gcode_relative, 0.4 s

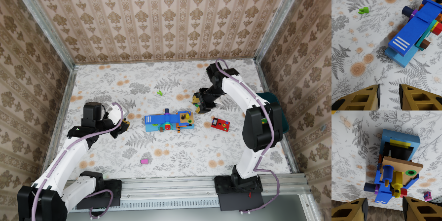R 332 -145 136, -1 48 -88, -97 -22 -11, 38. L 261 179 150, 50 -56 -67, -74 -67 1, 21. Camera -138 -9 939, 49 1 -87, -3 -100 -2

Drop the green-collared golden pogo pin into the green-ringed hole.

T1 G91 G1 X8.9 Y-7.2 Z0.7 A-4.0 B-8.1 C13.9 S37.9
T2 G91 G1 X0.0 Y0.0 Z0.0 A0.0 B0.0 C0.0 S19.9
